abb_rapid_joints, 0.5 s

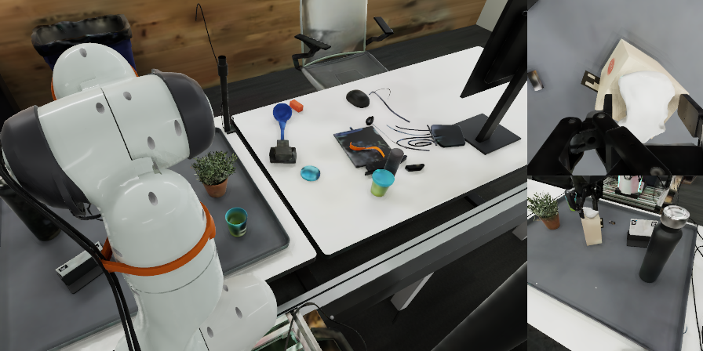R joints 4 8 0 -127 -2 137 112, 546 42 148, 0 0 -100, 96 -29 0, 64. Camera -203 -9 892, 61 -30 -73, -44 -90 0
MoveAbsJ [4.5,8.4,0.2,-127.4,-1.9,137.0,111.7], vmax, fine, tool0;
g_MoveTo 64.0;

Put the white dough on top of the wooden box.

MoveAbsJ [4.4,3.3,0.3,-126.2,-1.6,130.7,111.5], vmax, fine, tool0;
g_MoveTo 70.6;
